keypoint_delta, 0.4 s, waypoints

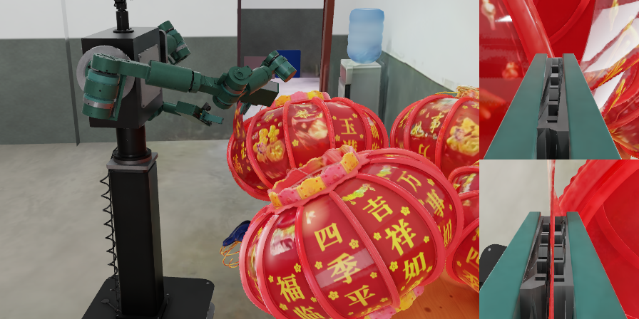R 14 512 1926, -30 74 60, 95 25 17, 3. L -79 588 2056, 86 8 -51, -40 -52 -75, 0. Camera 943, 0 34 94, 100 0 0

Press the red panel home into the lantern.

R500500500504500501496498499 L493505479502503503501504503
